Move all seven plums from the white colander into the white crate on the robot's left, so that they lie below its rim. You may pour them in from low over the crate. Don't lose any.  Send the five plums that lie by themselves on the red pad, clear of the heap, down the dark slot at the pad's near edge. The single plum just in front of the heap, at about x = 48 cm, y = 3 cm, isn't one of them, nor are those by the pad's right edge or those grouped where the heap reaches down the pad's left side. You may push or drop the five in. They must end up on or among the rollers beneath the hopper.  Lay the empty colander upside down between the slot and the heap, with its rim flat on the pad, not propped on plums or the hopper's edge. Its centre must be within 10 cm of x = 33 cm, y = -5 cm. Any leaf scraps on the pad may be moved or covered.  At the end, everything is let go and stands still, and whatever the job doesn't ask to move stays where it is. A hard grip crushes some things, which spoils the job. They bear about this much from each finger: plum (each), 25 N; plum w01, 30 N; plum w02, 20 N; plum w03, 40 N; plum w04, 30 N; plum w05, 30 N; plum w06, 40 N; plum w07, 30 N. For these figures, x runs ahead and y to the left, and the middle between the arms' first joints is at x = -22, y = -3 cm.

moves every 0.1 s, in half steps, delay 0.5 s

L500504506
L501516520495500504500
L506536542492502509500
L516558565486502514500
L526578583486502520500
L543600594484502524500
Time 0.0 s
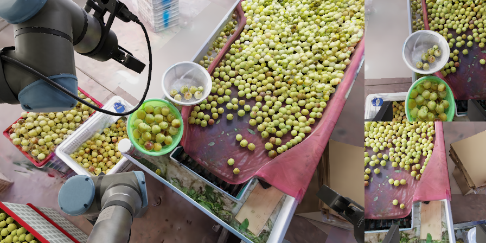C565 R588622259527588538580501440088 L467618352529587541578503438087

L563624599486504530500
L584644597489506533500
L603662588493506535500
L622676573497508537500
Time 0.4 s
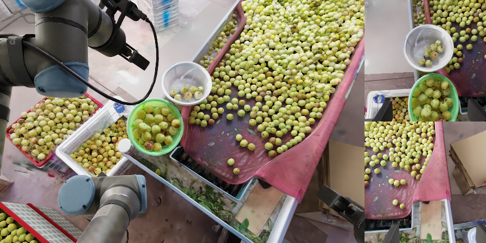C565 R588622259527588538580501440088 L470627362523591534578504437087

L635686551501508538500
L638686527505510537500
L634682504510510533500
L623670488512510529500
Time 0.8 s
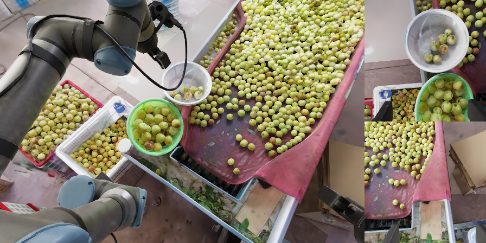C565 R588622259527588538580501440088 L483652379504596527574515434087

L609652474513510525500
L588628471514508520500
L565596471513506515500
L540558482508504509500
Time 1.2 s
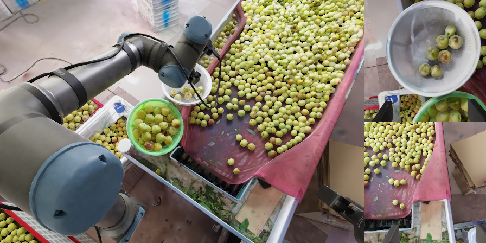C565 R588622259527588538580501440088 L505682386486595528566530431087

L519524492504502505500
L504506499
hold
hold
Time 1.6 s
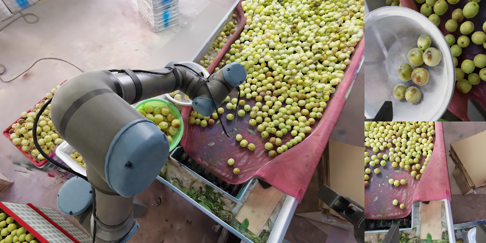C565 R588622259527588538580501440088 L523708381474589537556545430087

hold
L501510504500500500489
L501520507500500500489
L499526508500500500481
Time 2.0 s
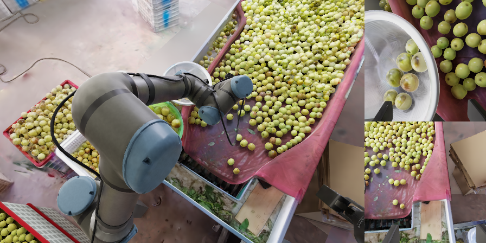C565 R588622259527588538580501440088 L527713380471587540553549431087

L499526511500500500491
L496526511500500500481
L496528511500500500488
L496524511500500500479
L495526510500500500489
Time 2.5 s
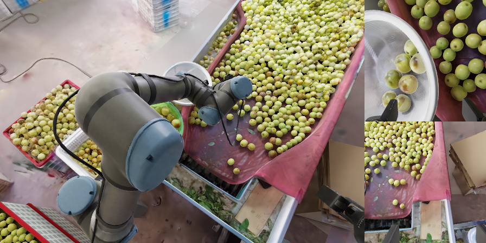C565 R588622259527588538580501440088 L527716380471587540553549431076

L493524511500500500481
L492526512500500500489
L492526512498500501483
L491526511498500501491
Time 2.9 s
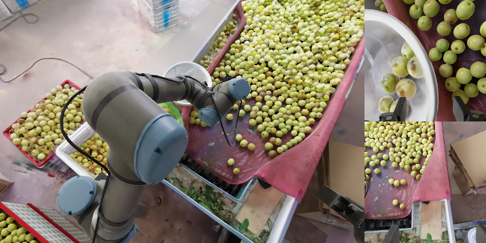C565 R588622259527588538580501440088 L527721382472587540553549431057

L494516508500500500462
L497506505502500499469
L498500501500500500470
L500500500500500500479
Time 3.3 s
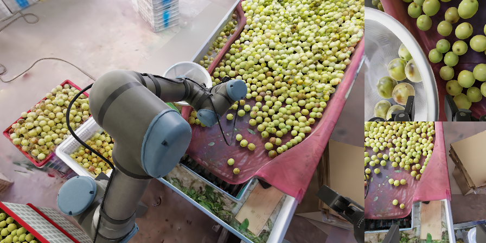C565 R588622259527588538580501440088 L525725384471587540553549431038

L500500500500500500486
L500500500500500500486
L500500500500500500486
hold
